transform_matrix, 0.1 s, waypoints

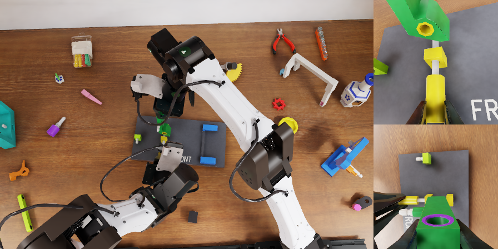R 365 80 156, -10 34 -94, 97 -16 -16, 28. L 274 89 36, 78 7 -62, -13 -95 -27, 16. Camera 33 35 906, 36 -2 -93, -4 -100 1
right matrix: 0.204 0.974 -0.099 0.365 0.927 -0.160 0.339 0.080 0.314 -0.161 -0.936 0.156; gripper: 0.028
left matrix: 0.606 -0.131 0.784 0.274 -0.292 -0.954 0.067 0.089 0.739 -0.270 -0.617 0.036; gripper: 0.016

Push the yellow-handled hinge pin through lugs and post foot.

right matrix: 0.208 0.974 -0.091 0.365 0.927 -0.167 0.337 0.080 0.313 -0.154 -0.937 0.157; gripper: 0.014
left matrix: 0.605 -0.136 0.785 0.272 -0.284 -0.957 0.053 0.087 0.744 -0.255 -0.618 0.036; gripper: 0.001
